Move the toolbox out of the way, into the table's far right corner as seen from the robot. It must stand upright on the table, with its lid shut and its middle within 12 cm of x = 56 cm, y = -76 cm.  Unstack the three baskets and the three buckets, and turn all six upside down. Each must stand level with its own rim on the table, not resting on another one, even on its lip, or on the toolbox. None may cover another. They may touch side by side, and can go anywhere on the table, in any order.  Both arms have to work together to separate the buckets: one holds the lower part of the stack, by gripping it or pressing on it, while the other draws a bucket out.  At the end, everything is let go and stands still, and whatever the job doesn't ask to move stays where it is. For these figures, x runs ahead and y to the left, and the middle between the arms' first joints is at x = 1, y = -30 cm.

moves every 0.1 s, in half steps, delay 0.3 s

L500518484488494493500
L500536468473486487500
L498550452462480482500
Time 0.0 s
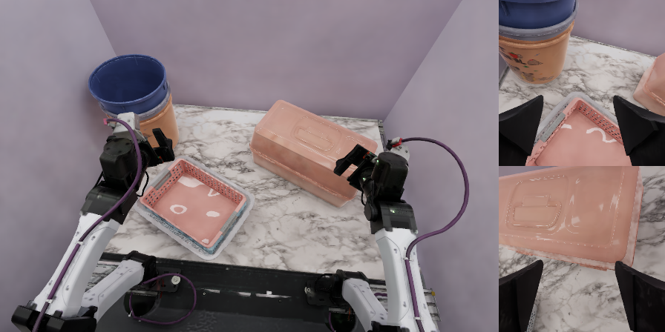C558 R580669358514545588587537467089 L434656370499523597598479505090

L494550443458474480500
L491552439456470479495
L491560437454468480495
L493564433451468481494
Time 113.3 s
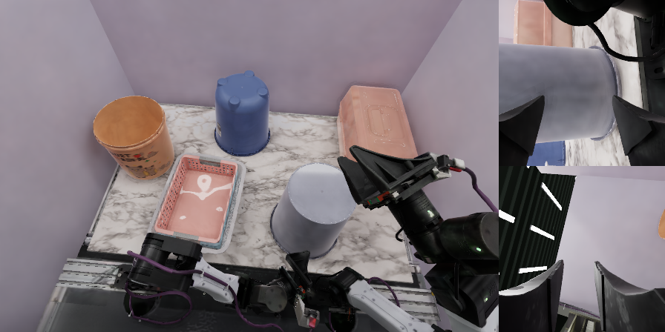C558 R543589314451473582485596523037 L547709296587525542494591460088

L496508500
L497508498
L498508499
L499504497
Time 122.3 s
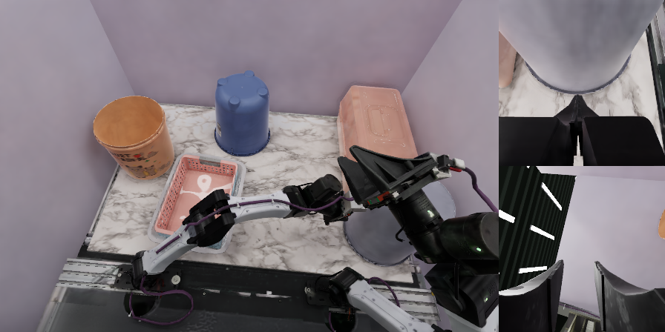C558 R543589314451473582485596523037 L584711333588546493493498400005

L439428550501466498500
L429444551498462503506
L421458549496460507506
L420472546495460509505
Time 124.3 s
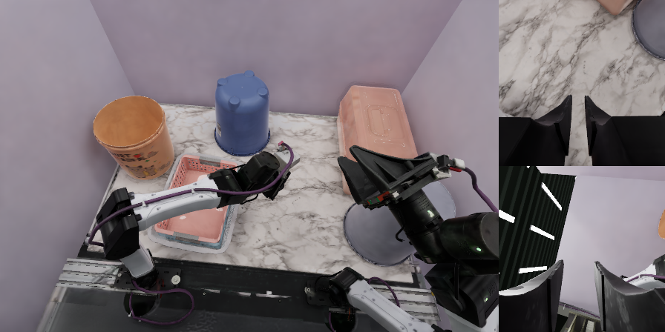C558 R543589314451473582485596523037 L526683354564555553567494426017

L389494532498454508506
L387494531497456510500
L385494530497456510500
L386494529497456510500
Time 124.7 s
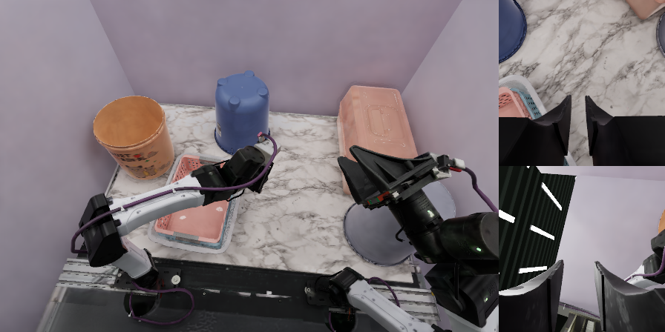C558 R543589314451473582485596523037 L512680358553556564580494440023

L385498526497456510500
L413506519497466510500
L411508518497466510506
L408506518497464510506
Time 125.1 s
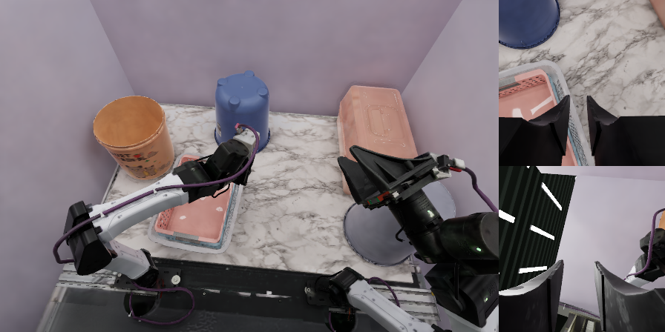C558 R543589314451473582485596523037 L498675362540556572589494455023

L394504519494458510500
L384496520497456510500
L383494518497456510500
L386494517497456510500
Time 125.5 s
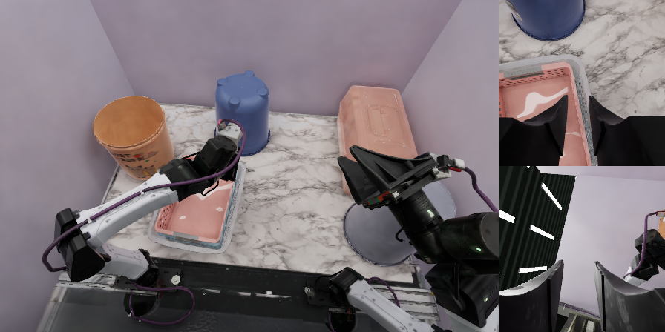C558 R543589314451473582485596523037 L487674365529557577595495468028

L386494517497456510506
L387494515497456510506
L390490515498456508500
L389484512499456509500
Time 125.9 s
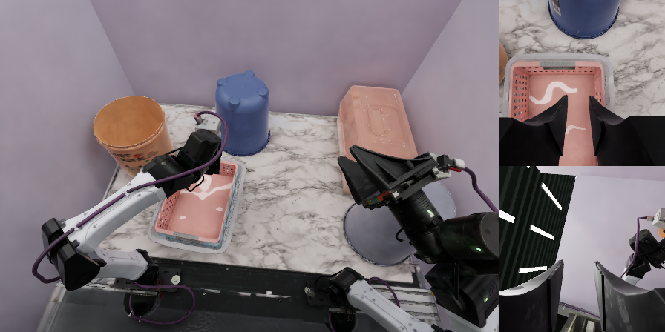C558 R543589314451473582485596523037 L472672368513558580599495487030

L389480512500456507500
L393478512500458507500
L393474512501456505506
L393474512500456507506
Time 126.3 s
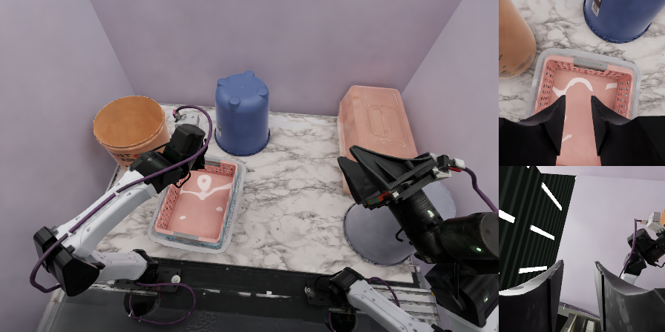C558 R543589314451473582485596523037 L457671370497559580600497506034

L399476511500458507500
L397476510500458507500
L395478509499458509500
L400480509499458509500
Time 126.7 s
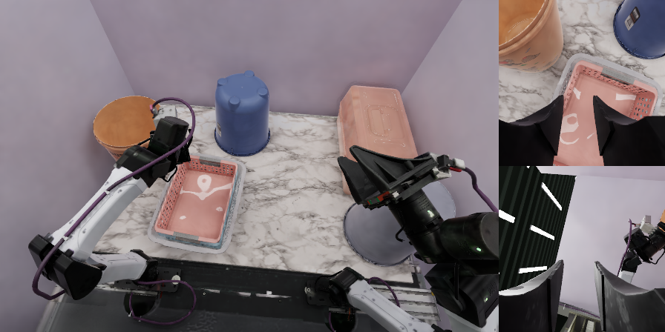C558 R543589314451473582485596523037 L443668372482559579597497525039

L398480508499458509505
L398484508498458508505
L400490509495458509500
L398490508493458508500
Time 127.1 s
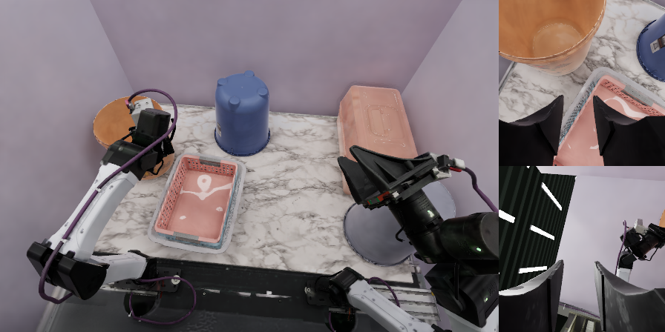C558 R543589314451473582485596523037 L430665373469557576592497540040

L401490507493460508500
L403490504493460508500
L427494502493470508500
L438498499493474508506
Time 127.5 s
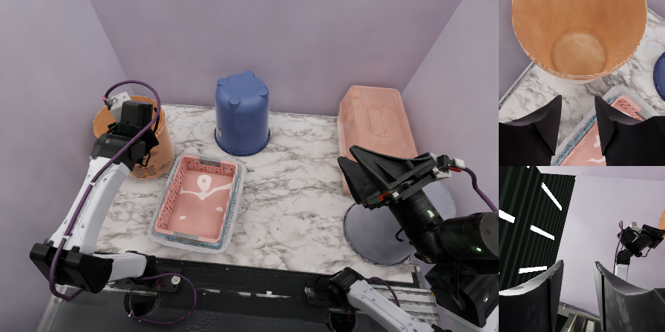C558 R543589314451473582485596523037 L417662375455557569583497556043

L444500497493476508506
L442498496494476506505
L445496498494478506500
L453498498494480506500
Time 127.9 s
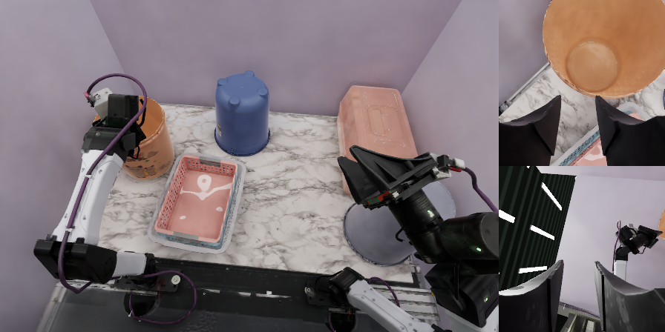C558 R543589314451473582485596523037 L406660376446557562574497567049

L460500497494482506500
L464502498494484506500
L464502498494484506500
L464500498494484506500
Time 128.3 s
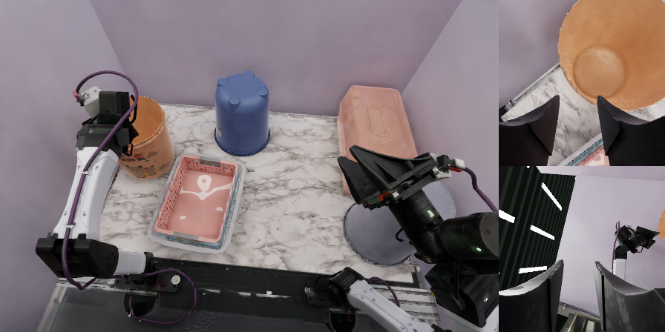C558 R543589314451473582485596523037 L400659376442556559569497572049

L464500498494484506500
L470500499494486506500
L476502498493488505500
L480502498493490505500
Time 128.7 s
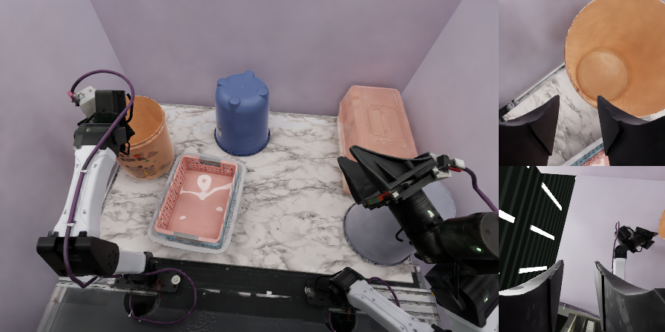C558 R543589314451473582485596523037 L398659376440556557567497574049

L481504496493490505500
L481506496493490505500
L483506497493490505500
L485504498494492506500
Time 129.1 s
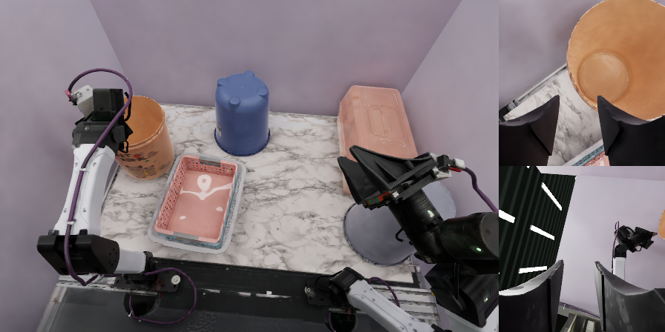C558 R543589314451473582485596523037 L397659376439556556566497575049

L490502497495494504500
L493500496
L497498498
hold
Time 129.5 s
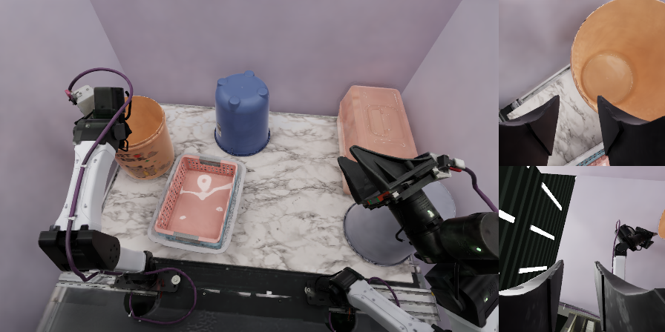C558 R543589314451473582485596523037 L395659376436556553564500577049

hold
hold
hold
L486514513
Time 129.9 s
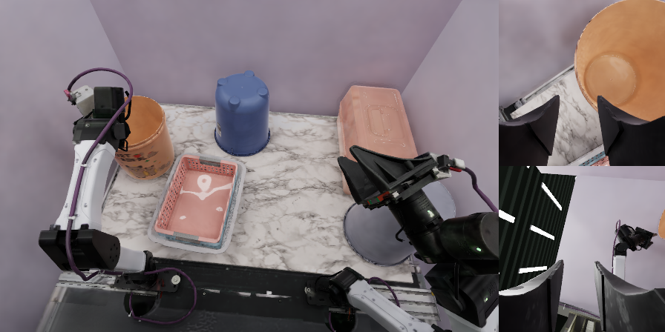C558 R543589314451473582485596523037 L394659375435556551562502578049

L467528525
L452542535
L451556545501506498500
L459562550501512498500
L466556554503514499500
L471552555503514499500
L471550555504512500500
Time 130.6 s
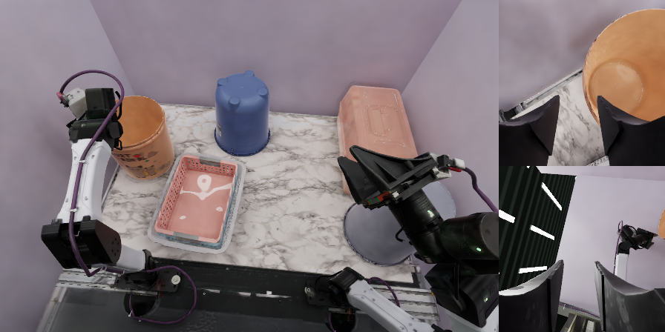C558 R543589314451473582485596523037 L385666378432557547558502581049

L474548549504512500500
L478546543503510499500
L483538537503510499500
L487532534504510500500
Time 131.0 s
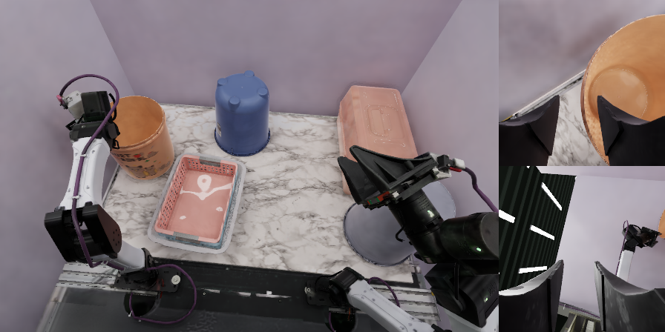C558 R543589314451473582485596523037 L380672383433557548559502580049

L494526526503510499500
L501520519503510499500
L504514514503510499500
L506512510503510499500
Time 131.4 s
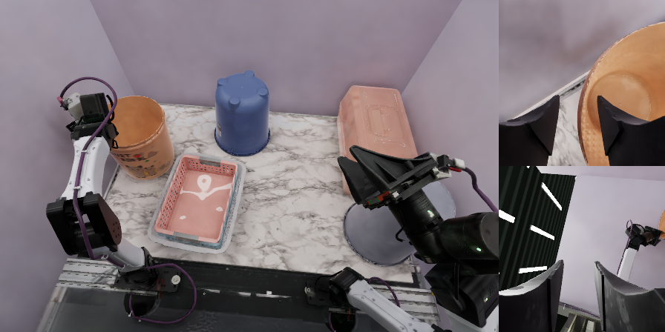C558 R543589314451473582485596523037 L375677387433556549560502580049

L507512508501508498500
L508512507500508500500
L506508506500506500460
L504504505500504500460
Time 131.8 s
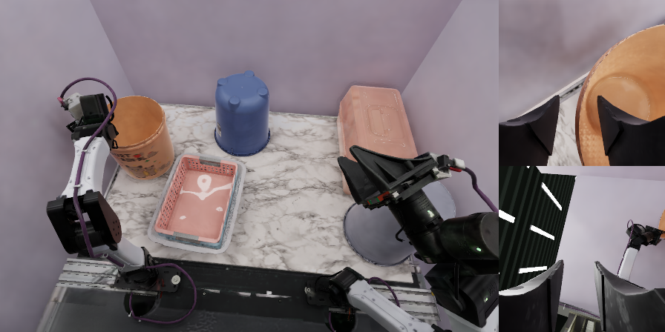C558 R543589314451473582485596523037 L375678388434556550561501580049

L502500504501504498462
L502496504503502499489
L502496501503500499492
L499498497500498500493
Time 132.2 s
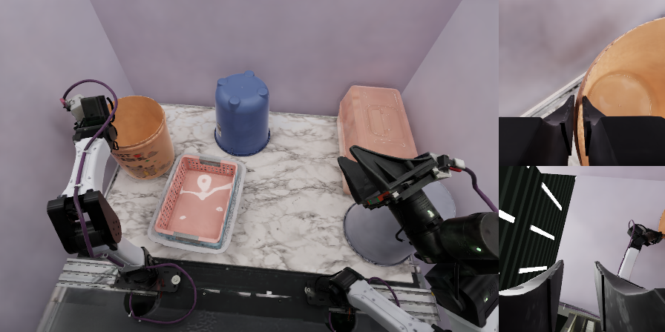C558 R543589314451473582485596523037 L376679389435557551563501578009

L504478493500498500493
L509458489
L513438486
L518420485
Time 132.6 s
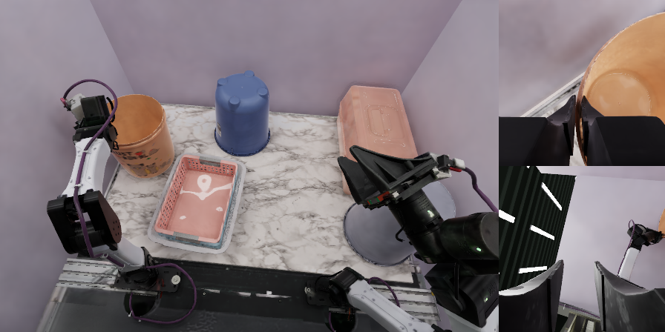C558 R543589314451473582485596523037 L376679389436557552564501577008

L518408485
L519402488508498502493
L527384509514508513493
L536368530521520524493
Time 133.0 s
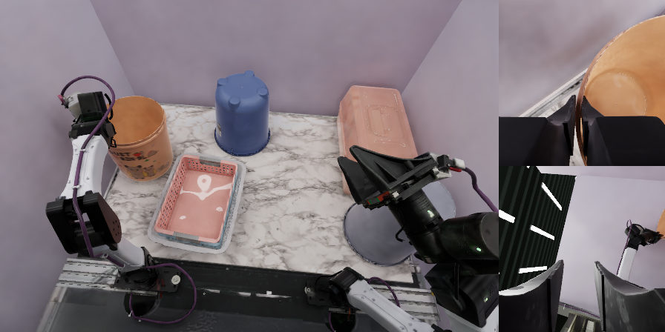C558 R543589314451473582485596523037 L377674387436559550563503577008

L545350547527528534493
L547338550531532539493
L531360539531522530493
L530344536536520533493
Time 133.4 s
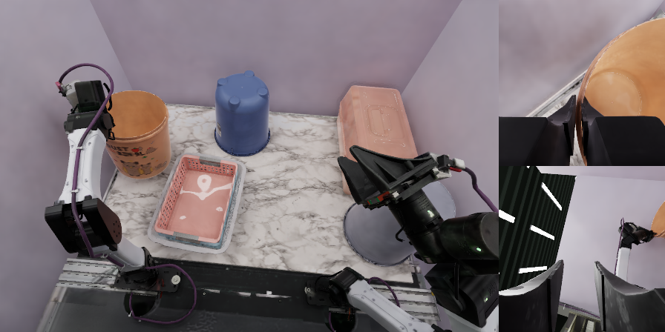C558 R543589314451473582485596523037 L382663389438555556570507571008

L535332534540522535493
L530348524536516530493
L543330525542520531493
L529358514538512522493
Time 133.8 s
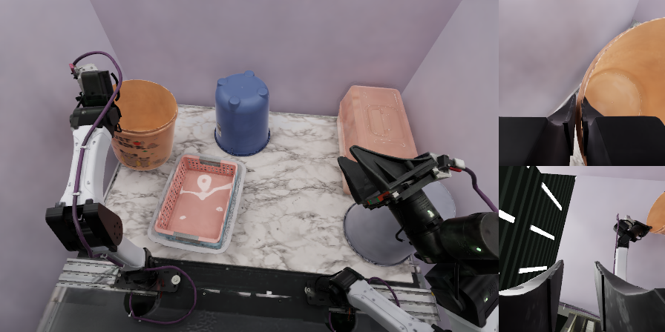C558 R543589314451473582485596523037 L387652395440545566578515560008

L536342514539516528493
L553326512542520531493
L544340507540516526493
L555328509543520530493
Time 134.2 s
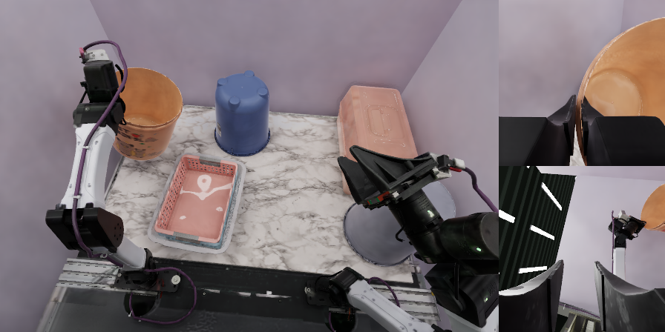C558 R543589314451473582485596523037 L393642399444535575583522552008

L534360501539512520493
L550350501538516527493
L565338503540520530493
L558352499539518525493
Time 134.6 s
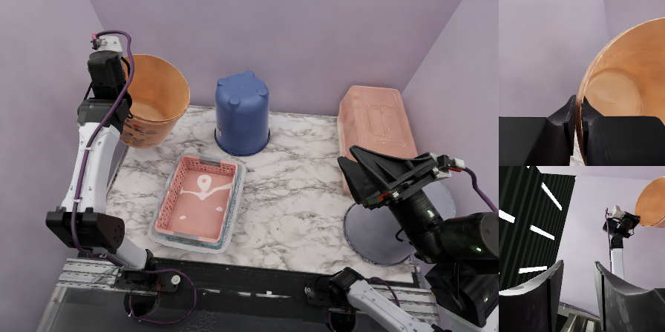C558 R543589314451473582485596523037 L401631402449524583585529544008

L570346503542522524493
L578354506539524528493
L576368505535522527493
L570382503535520520493
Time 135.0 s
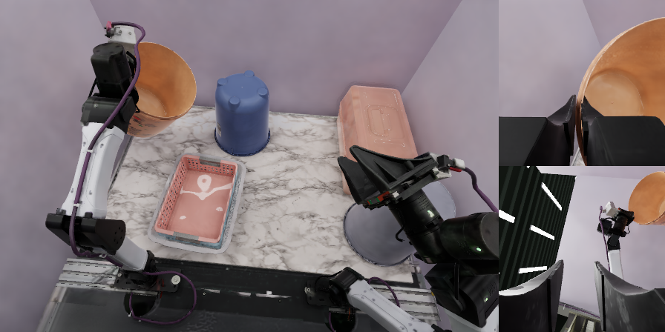C558 R543589314451473582485596523037 L410619403457513589585538536008

L550400501531516514493
L533412499530512508493
L530416496529510505493
L526416494530508504493
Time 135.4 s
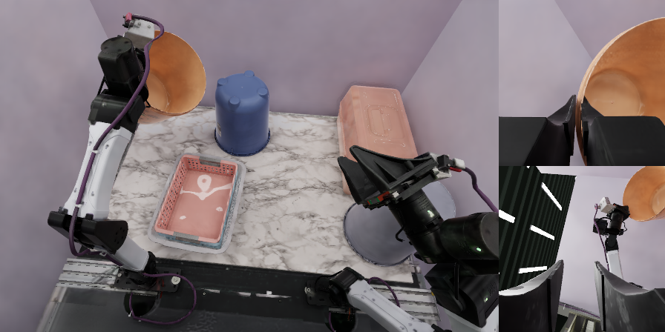C558 R543589314451473582485596523037 L421609405467502594583548528008

L529418494530510501493
L529418494530510501493
L529420494528510500493
L525420493528510500493
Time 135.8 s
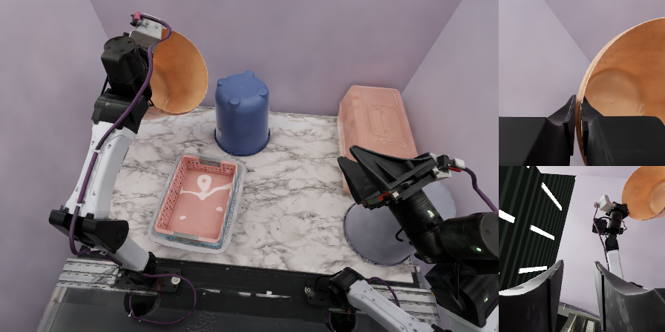C558 R543589314451473582485596523037 L424607405469499595581552527008

L521422491527508497493
L515424490528506495493
L513426489526506494493
L513428489527506493493
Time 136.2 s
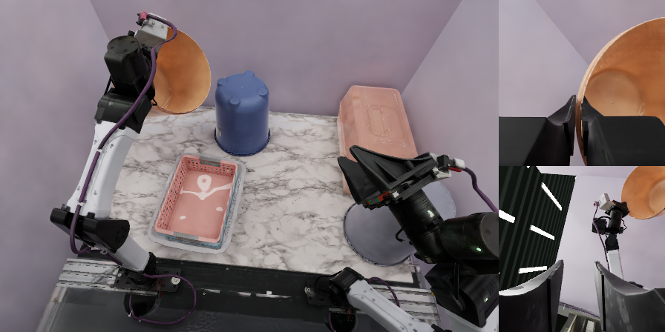C558 R543589314451473582485596523037 L426606406472498596581554525008

L513430489527506493493
L510436490525504493493
L507450492519504495493
L501468494514502496493
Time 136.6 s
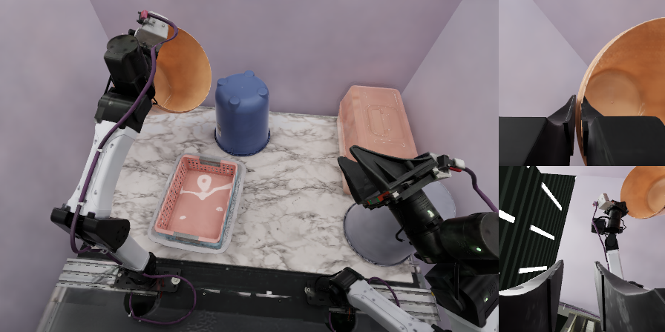C558 R543589314451473582485596523037 L426604406472495596581553526008

L501486498505500499493
L499502502
L499508502
L499508502
